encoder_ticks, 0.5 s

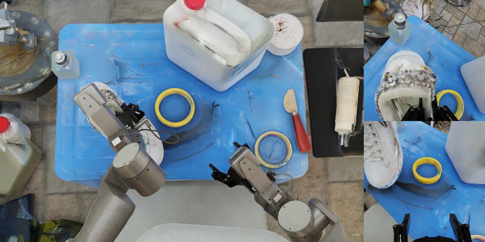R joints -32 36 -32 -107 7 11 -2, 243 -87 113, 58 49 -65, 65 -76 0, 69. L joints 13 11 35 -112 -55 12 72, 351 146 180, 61 17 -77, 53 -82 23, 12. Camera 124 19 1271, 18 -1 -98, -3 -100 0
1685,2457,1689,836,2130,2169,2030,69,2200,2172,2450,769,1423,2190,2863,12

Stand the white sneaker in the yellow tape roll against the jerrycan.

1685,2457,1689,836,2130,2169,2030,70,2197,2178,2479,752,1496,2269,2809,0
